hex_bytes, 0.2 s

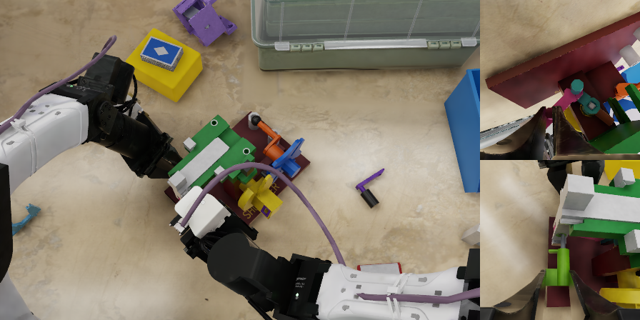R -64 762 206, -59 43 68, 69 -17 70, 26. L -105 789 302, 55 83 0, 63 -42 65, 11. Camera 849, -1 93 38, 100 1 0

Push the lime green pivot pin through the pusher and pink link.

800800800800800800FEE8028057FF800800800E76
